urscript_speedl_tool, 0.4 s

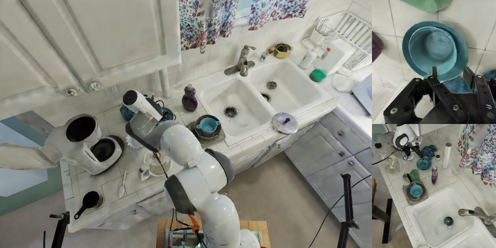R -198 921 600, 12 93 35, -85 28 -45, 46. Camera 1205, -1 86 51, 100 1 0

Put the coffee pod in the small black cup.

speedl(in_tool([-0.133, -0.023, 0.055, -0.11, -0.29, 0.36]), a=5)
rq_move(24)
